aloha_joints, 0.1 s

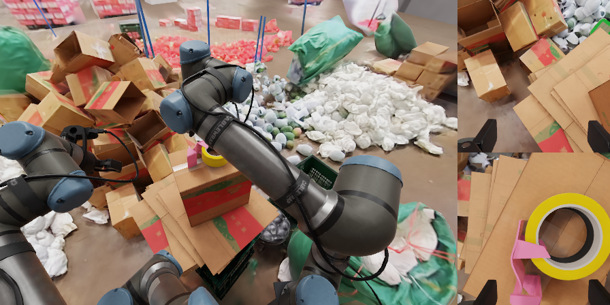R joints -39 -99 -60 -108 90 90, 448 40 1160, 4 2 -100, -63 -77 -4, 88. L joints -45 -54 -110 -86 73 40, 370 367 1112, 46 1 -89, 2 -100 0, 87. Camera -61 -24 1645, 68 -5 -73, -6 -100 1
[-0.789, -0.936, -1.922, -1.503, 1.267, 0.704, 0.99, -0.680, -1.732, -1.046, -1.878, 1.579, 1.579, 1.00]

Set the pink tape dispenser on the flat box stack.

[-0.789, -0.936, -1.922, -1.503, 1.267, 0.704, 1.00, -0.634, -1.797, -0.972, -1.926, 1.593, 1.685, 1.00]
